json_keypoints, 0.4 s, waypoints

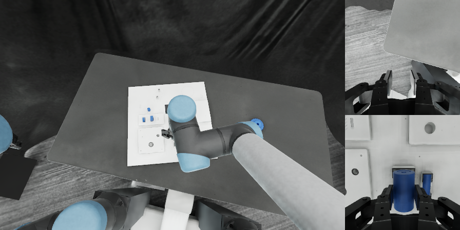R 330 35 58, 0 0 -100, 26 -96 0, 30. L 164 506 268, 0 0 -100, 26 -96 0, 29. Camera 143 26 758, 37 7 -93, 18 -98 0
{"right": {"points": [330.3, 35.0, 178.3, 323.2, 59.4, 58.3, 336.4, 10.7, 58.3]}, "left": {"points": [164.3, 505.6, 387.8, 170.4, 482.3, 267.8, 157.4, 529.5, 267.9]}}

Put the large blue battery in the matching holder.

{"right": {"points": [330.3, 35.1, 172.7, 327.2, 44.7, 52.7, 332.5, 25.4, 52.7]}, "left": {"points": [164.5, 505.5, 387.9, 170.5, 482.3, 267.8, 157.6, 529.5, 268.0]}}
